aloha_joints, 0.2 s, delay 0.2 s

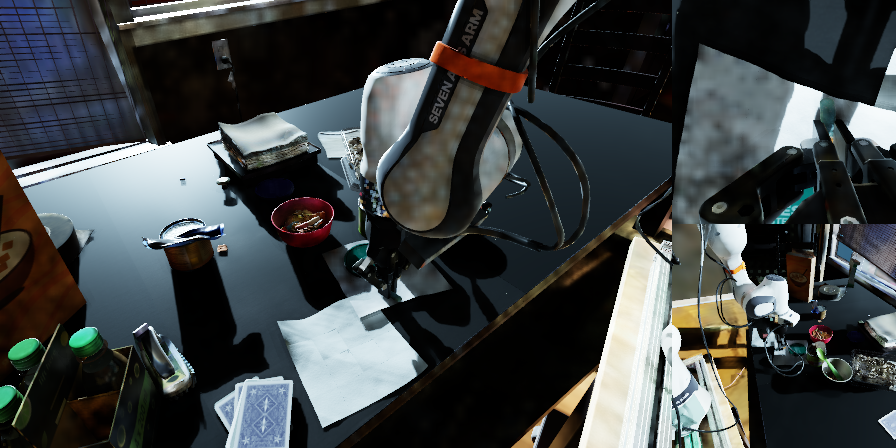R joints 33 21 -15 -149 21 167 12, 419 99 16, 0 0 -100, 23 97 0, 9. Camera 207 500 484, 49 -63 -60, -81 -59 -4
[0.574, 0.361, -0.266, -2.592, 0.364, 2.922, 0.216, 0.11]

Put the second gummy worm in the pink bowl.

[0.579, 0.289, -0.369, -2.464, 0.218, 2.721, 0.135, 0.01]
